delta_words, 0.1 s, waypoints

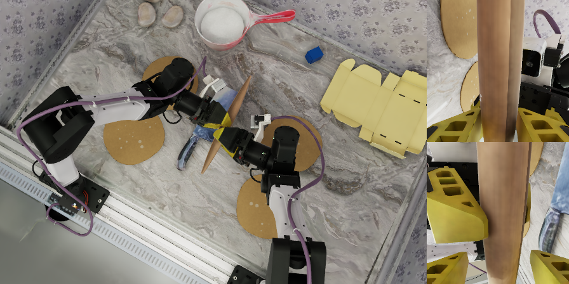R 18 931 211, -85 27 45, 24 96 -13, 53. L 29 934 251, 86 28 -43, 26 -96 -10, 27. Camera 1062, 0 98 21, 100 0 0

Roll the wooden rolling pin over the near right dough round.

R near 1 tipaway 0 close 32 L right 1 up 1 tipaway 0 close 7
